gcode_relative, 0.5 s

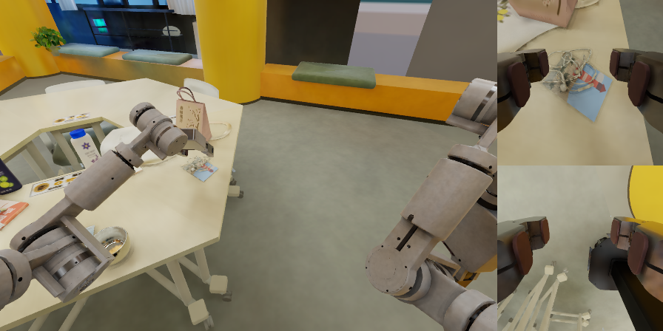R 360 -441 63, 1 0 -100, -100 -1 -1, 101. L 874 218 87, 67 -7 -74, -10 -100 1, 101. Base. Camera 60 0 677, 78 1 -63, 0 -100 -1

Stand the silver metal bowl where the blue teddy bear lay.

T2 G91 G1 X-105.6 Y105.2 Z-14.2 A2.3 B21.6 C27.9 S101.2
